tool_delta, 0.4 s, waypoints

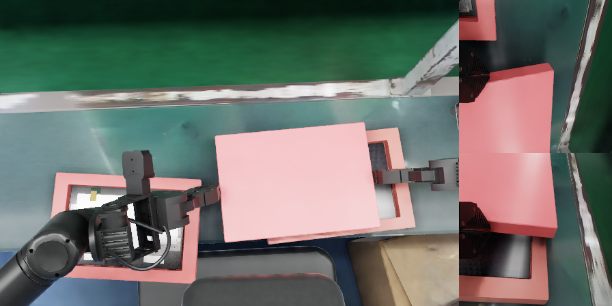R 299 960 135, -65 75 7, 75 64 17, 4. L -32 955 104, 56 77 30, 82 -56 -10, 1. Camera 1034, 0 98 19, 100 0 0

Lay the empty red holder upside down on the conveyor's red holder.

R498422553503503502501 L509433448499498503503
